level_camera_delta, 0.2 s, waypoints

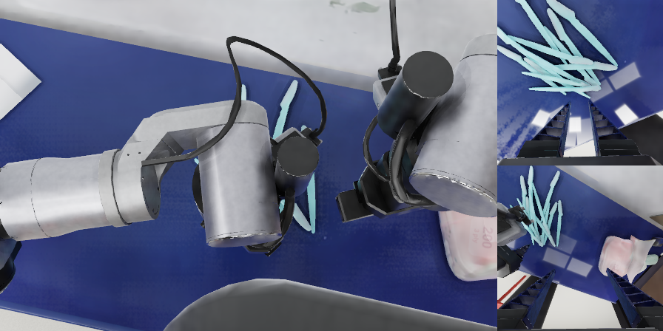R 173 732 149, -1 100 6, 97 0 25, 102. L -11 843 143, 4 100 4, 69 0 -72, 37. Camera 879, 0 97 25, 100 0 0

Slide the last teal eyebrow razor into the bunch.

R499501500500501500501 L430440530514500484541
